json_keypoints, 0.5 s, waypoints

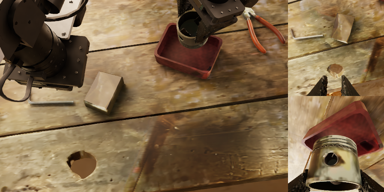R 446 -104 88, -3 38 -92, -94 -33 -11, 55. L 339 110 182, 21 -7 -98, -33 -94 0, 19. Camera -2 6 761, 44 0 -90, -17 -98 -8
{"right": {"points": [450.0, -149.3, 199.4, 481.1, -91.3, 92.4, 411.3, -116.3, 84.5]}, "left": {"points": [314.1, 118.9, 299.0, 332.7, 91.7, 182.0, 345.3, 128.2, 181.9]}}

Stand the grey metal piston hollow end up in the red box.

{"right": {"points": [456.9, -148.8, 190.4, 463.5, -88.1, 85.6, 431.2, -98.8, 83.0]}, "left": {"points": [314.1, 118.9, 299.2, 332.7, 91.4, 182.2, 345.5, 128.3, 182.1]}}
